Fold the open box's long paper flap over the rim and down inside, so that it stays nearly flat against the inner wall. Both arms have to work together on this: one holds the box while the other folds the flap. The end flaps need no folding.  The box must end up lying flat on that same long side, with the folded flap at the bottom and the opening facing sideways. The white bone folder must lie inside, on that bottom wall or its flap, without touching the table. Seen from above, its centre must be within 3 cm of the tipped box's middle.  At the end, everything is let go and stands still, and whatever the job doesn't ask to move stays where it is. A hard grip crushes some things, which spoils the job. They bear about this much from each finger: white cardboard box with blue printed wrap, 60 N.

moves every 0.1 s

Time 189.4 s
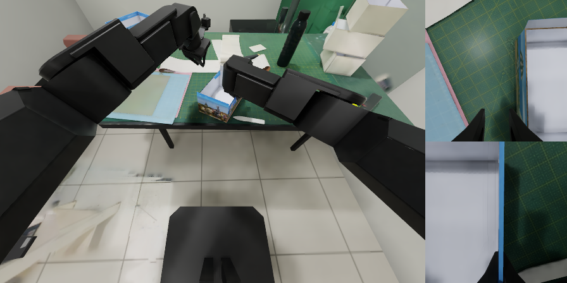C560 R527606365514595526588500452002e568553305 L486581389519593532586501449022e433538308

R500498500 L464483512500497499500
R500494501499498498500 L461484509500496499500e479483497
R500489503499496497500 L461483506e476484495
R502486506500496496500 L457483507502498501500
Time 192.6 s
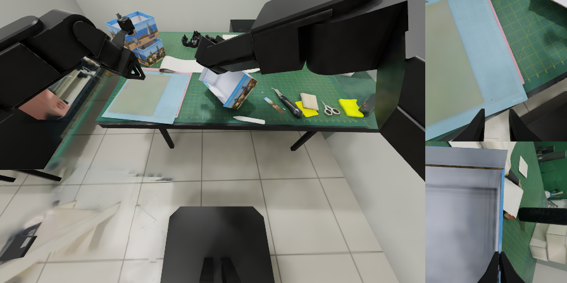C560 R514577390542551575543416533001e546515312 L440571352524587544588500452022e379533270

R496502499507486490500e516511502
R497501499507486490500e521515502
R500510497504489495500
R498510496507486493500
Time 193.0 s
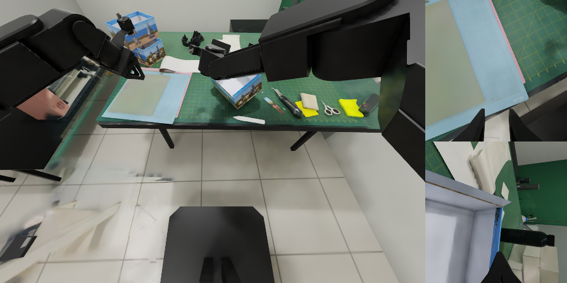C560 R511575391531535589525407528000e551518312 L440571352524587544587500452022e379532270

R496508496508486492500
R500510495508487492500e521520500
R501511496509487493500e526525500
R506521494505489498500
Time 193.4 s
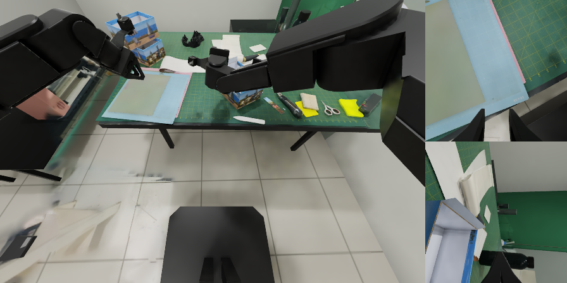C560 R508576391514518597511402517000e556524312 L440571352524587544588500452022e379532270

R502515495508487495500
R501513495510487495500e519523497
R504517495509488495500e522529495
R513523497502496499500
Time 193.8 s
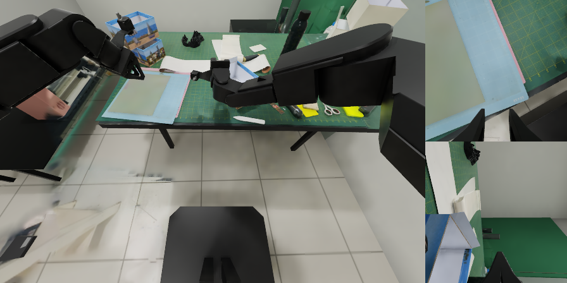C560 R505580388495505600502400505000e561532311 L440571352524587544587500452022e379532270

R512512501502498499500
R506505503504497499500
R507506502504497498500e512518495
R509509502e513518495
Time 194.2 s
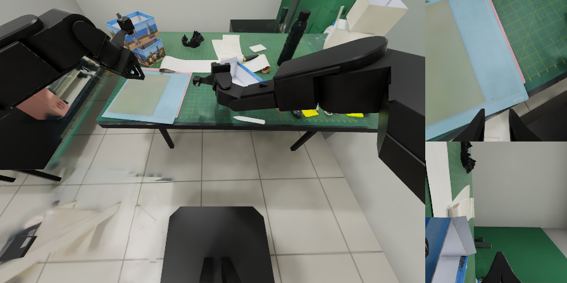C560 R505581388488499599500400499000e563536311 L440571352524587544587500452022e379532270

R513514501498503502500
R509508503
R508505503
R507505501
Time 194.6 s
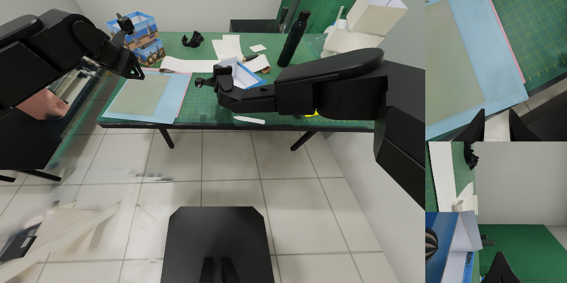C560 R506583389489500599500400500000e565539310 L440571352524587544588500452022e379532270

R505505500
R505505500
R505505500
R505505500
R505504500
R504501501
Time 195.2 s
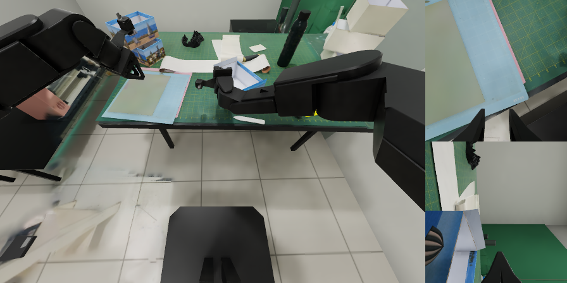C560 R507584388489500599500400501000e565539310 L440571352524587544588500452022e379532270

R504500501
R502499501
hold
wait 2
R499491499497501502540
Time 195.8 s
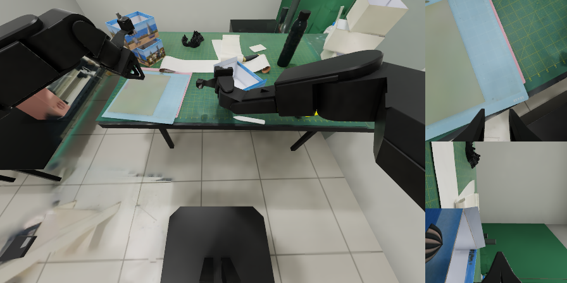C560 R508584388490501600500400501005e566539310 L440571352524587544588500452022e379532270

R498482499495502505540
R496469498492503509533
R494455500490503512513
R499460503490503514500
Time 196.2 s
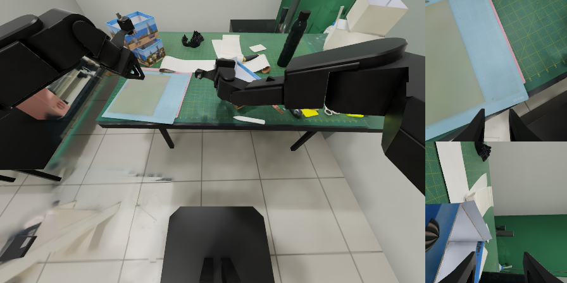C560 R509578388496516599512402516043e570534310 L440571352524587544588500452022e379532270

R507475504489504514500
R514492505487504513500
R515493505487504513500e521499495
R515492506487505513500e519500495
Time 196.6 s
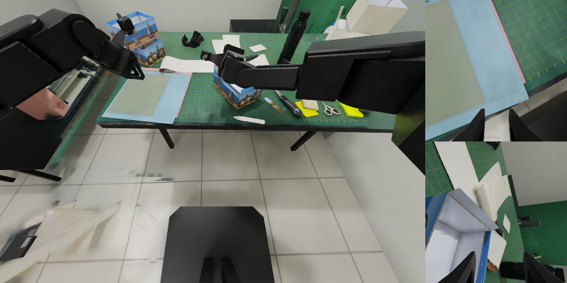C560 R516575391500534594531410532043e577531309 L440571352524587544588500452022e379532270

R515493506487505514500
R514499504487504513500
R517499506487506513500
R519498508487506513500
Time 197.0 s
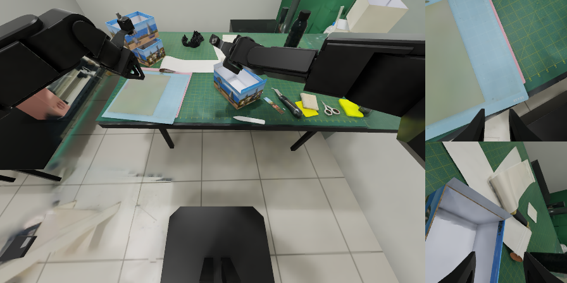C560 R522576392498553585549426547043e583530307 L440571352524587544588500452022e379532270

R521497509487506512500
R523499510487507512500
R522500511487507512500
R521501511487507512500
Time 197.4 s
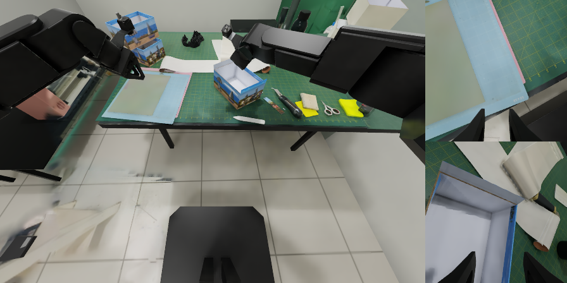C560 R528579394493569572563447557043e586530306 L440571352524587544588500452022e379532270

R522502510487508512500
R523503511488508512500
R523505510487508512500
R523506510486508512500
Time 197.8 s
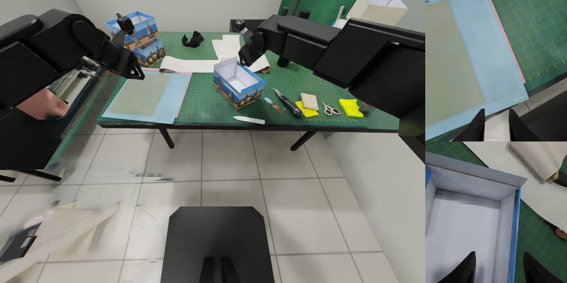C560 R536583397486580558576471559043e587530306 L440571352524587544588500452022e379532270

R520506510488507511500
R512502509493505507500
R503501506494504506500
R498500504493502507500
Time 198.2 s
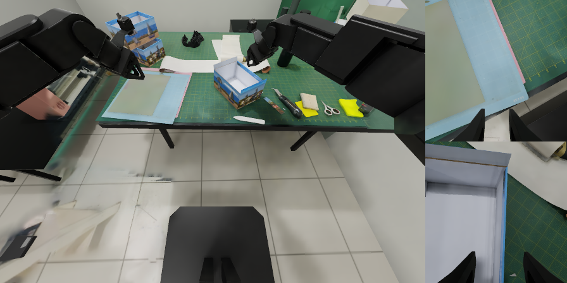C560 R543586399481586548582487556043e586530306 L440571352524587544588500452022e379532270

R500499505494502506500
R504498506495503505500
R501497505497502504500
R499496505497502504500
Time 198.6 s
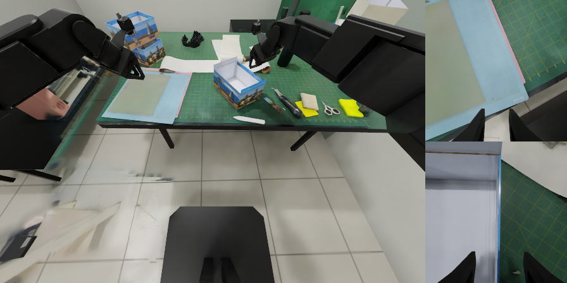C560 R546589399477588542584496554043e583530307 L440571352524587544588500452022e379532270

R497495504496501505500
R498494506496502505500
R498491506498502503500
R497488506
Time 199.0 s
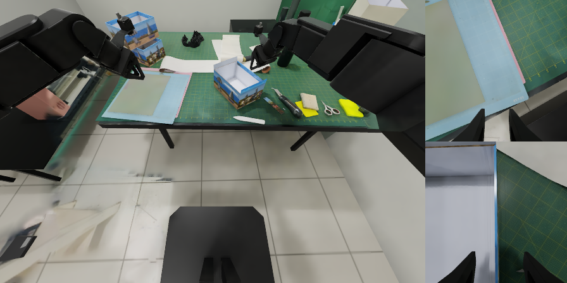C560 R548591399474589537586503552043e580530308 L440571352524587544588500452022e379532270

R493487505
R491487504
R489486504
R489486504502498501500
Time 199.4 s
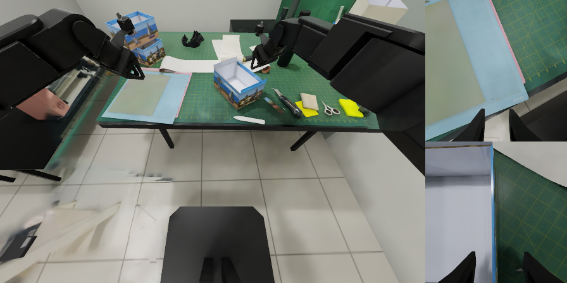C560 R548590400474589537586503551043e579530309 L440571352524587544588500452022e379532270

R490488504
R494494502
Re502503499
R502501500e504504499
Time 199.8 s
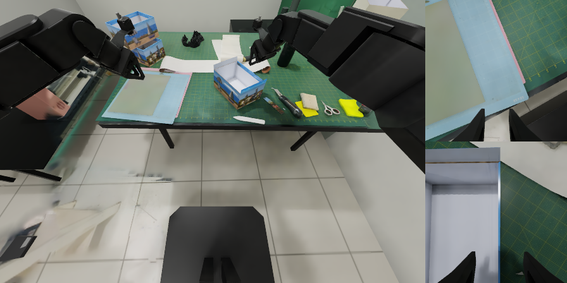C560 R546586401473588539585503553043e578529309 L440571352524587544588500452022e379532270

R500503499
R501504498
R501504498
R501503499
R500504498
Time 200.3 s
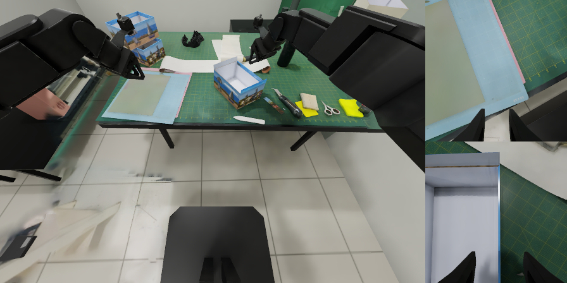C560 R546586401473588539585503552043e579529309 L440571352524587544588500452022e379532270

R501504498
R500503499
hold
hold
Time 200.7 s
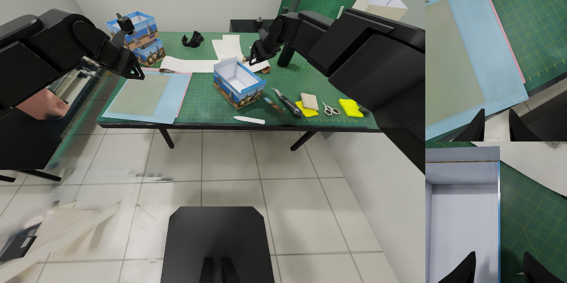C560 R546587401473588538585503552043e579530309 L440571352524587544588500452022e379532270

R500498501
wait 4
R500498500
R500498500
R499502501500500499500
R499507501499500497500
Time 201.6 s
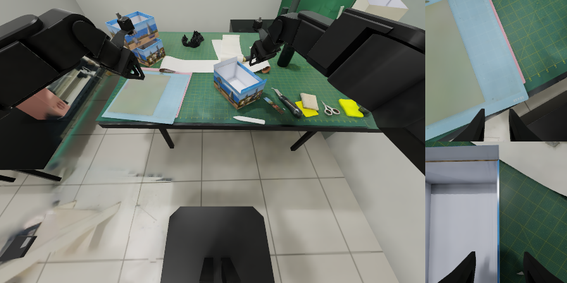C560 R546588401474589538585503552043e577530309 L440571352524587544588500452022e379532270

R497515501497500496500
R497521502497500496500
R502518502498501496500
R509511503499504497500
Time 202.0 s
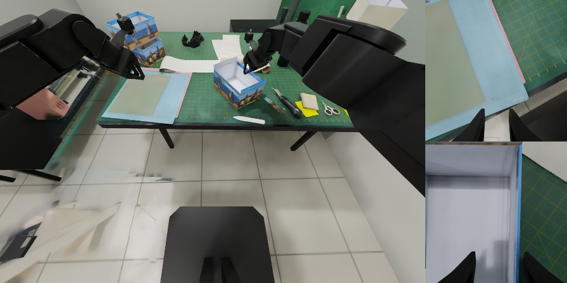C560 R541597400475591534584502555043e565530311 L440571352524587544588500452022e379532270

R513499505500503498500
R513499503
R505500506e503506500 L501502501
R503510503 L501509499
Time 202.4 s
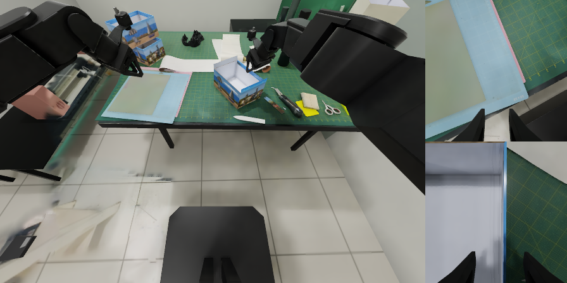C560 R544595401478591534585501553043e563528312 L439568352523587543588500452022e379531270

R502513502e500510500 L502507499e500510499
R502507502 L501507499
R503507502 L500507499e499510499
R501508502 L499508498
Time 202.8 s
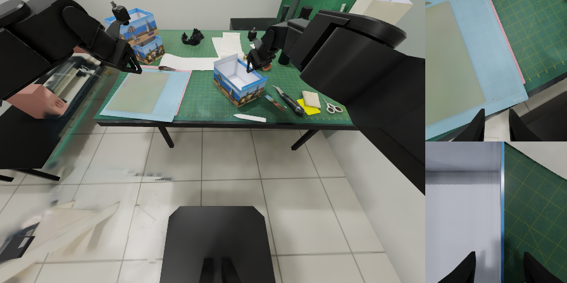C560 R546594398478591534584501554043e565526309 L441564348523587544588500453022e381527265

R500504502 L501505499
R500505502 L502504500
R501506502 L502502500
R501505501 Le500509500
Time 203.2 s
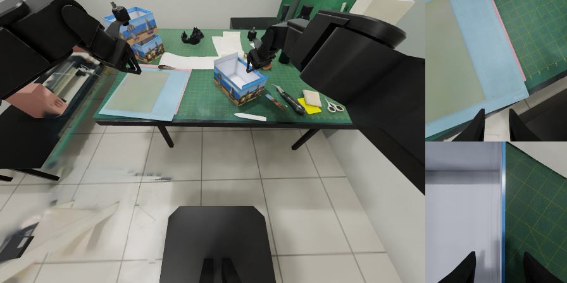C559 R546595402478591534585501553043e564527313 L440565353523588542588500452022e380528272

R501508502e501508500 L502501501e500511499
R501505502 L503505500
R501506502 L503504499
R500503502 L502503499
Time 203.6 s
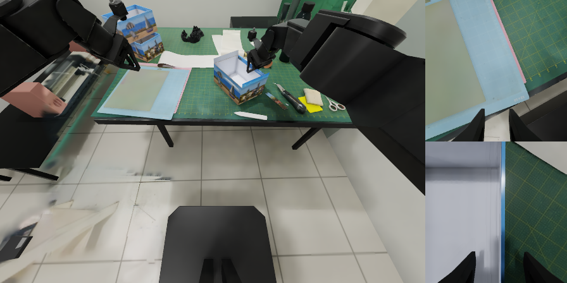C559 R546595402478591534585500553043e564527313 L440563354523587543588500452022e380528272

R500505501 L502502499e500509500
R500504502 L502502500e500510500
R500505502 L502503500
R500503502 L503502500
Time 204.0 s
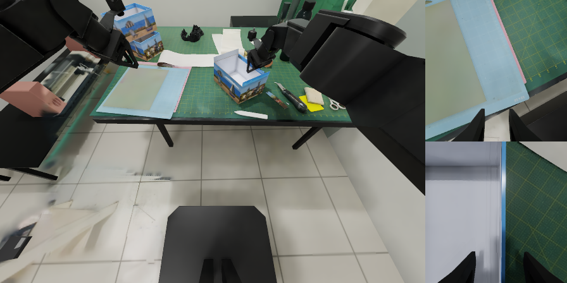C560 R546598404478591534585500553043e564530315 L439563355523587543588500452022e379530273

R500505501 L504503499
R500504502 L504503501
R500505503 L505503501
R500503502 L505502500
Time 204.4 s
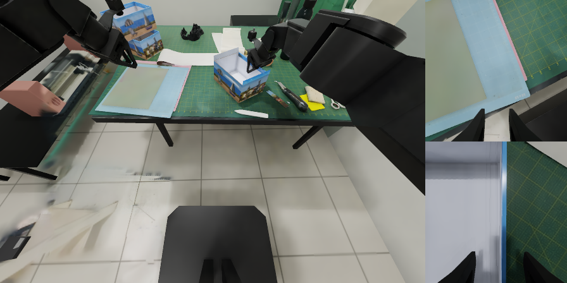C559 R545594405479592534585500553043e562526316 L438559356523587543588500452022e378527274

R500501503 L505500501
L505502500
L505500500
L505501500
L505501500
L505500500
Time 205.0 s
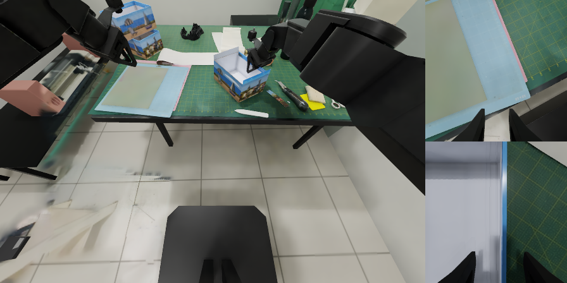C559 R545594405478591534585500553043e562526316 L438558356523587544588501452022e378526274

L503500500
L503501500
L503502499
L503502499
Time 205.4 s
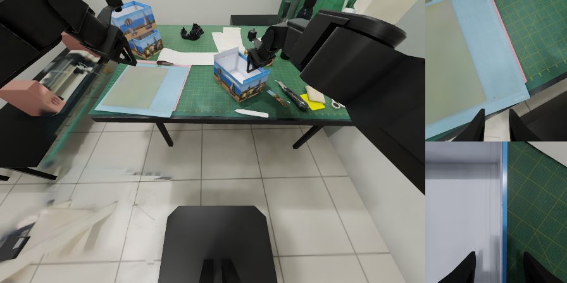C559 R545594405478591534585500553043e562526316 L438558356523587544588501452022e378526274

L502502500
L502502500
L501502501
L501502500
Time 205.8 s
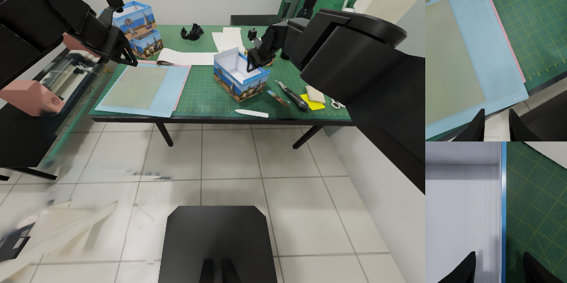C559 R545593405478591535585500553043e562526316 L439558356524587544587500452022e378527274

hold
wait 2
R500501500500500500494
R500501500500500500494
R500501500500500500488
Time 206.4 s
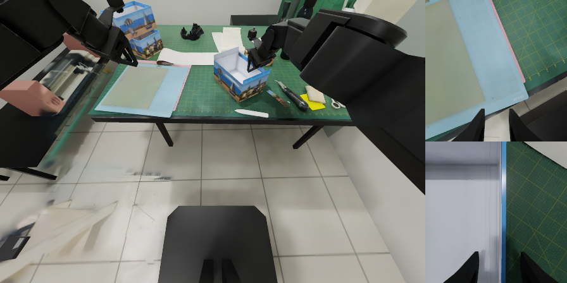C559 R545593405478591535585500553036e562526316 L439558356524587544587500452022e378527274

R500501500500500500488
R500501500500500500488
R500501500500500500488
R500501500500500500488
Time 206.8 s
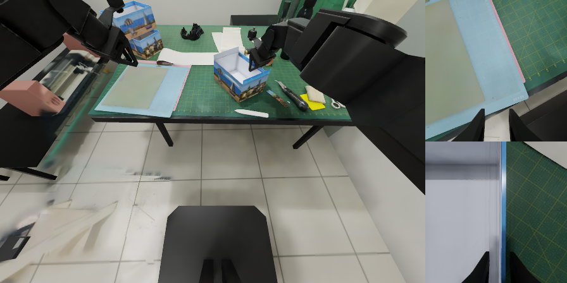C559 R545593405478591535585500553015e562526316 L439558356524587544587500452022e378527274

R500501500500500500490
R500501500500500500492
R500501500500500500494
hold
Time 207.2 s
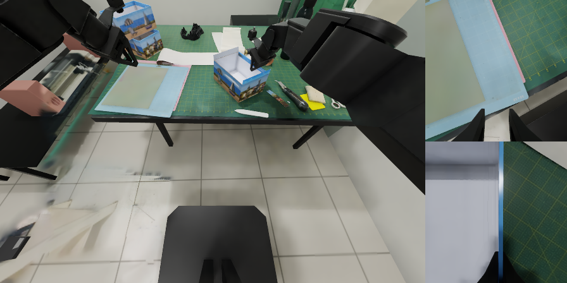C559 R545593405479591535585500553002e562526316 L439558356524587544587500452022e378527274

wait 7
R499502499
R499498499
R499503499
R499500498
R499496498 L499496501
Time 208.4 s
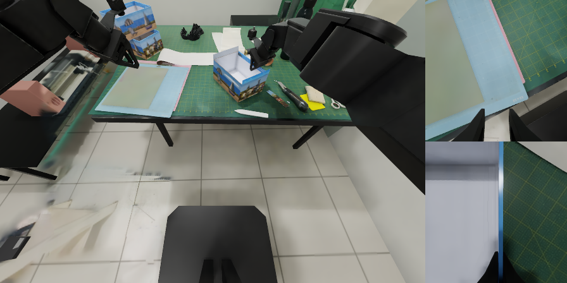C559 R544593405478591535585500553002e563526315 L439559356524587544587500452022e378527274

R499492497 L499496500
R498491497e531506495 L499497500
R499491497e532507495 L499497498
R496493497502496503500 L499493500
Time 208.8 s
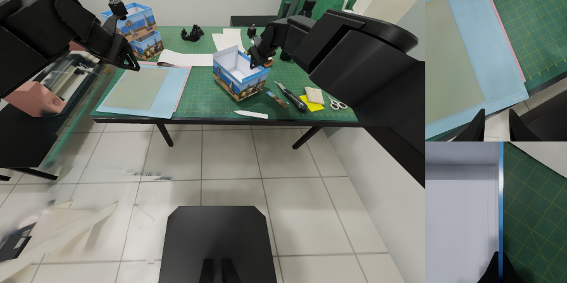C560 R545594405479591536585499552002e569531314 L440565355524587543588500452022e380532273

R498500498 L500495501
R499505496e502501499 L500495501
R502505497e500499500 L500495501
R509505498499499496500 L500495501
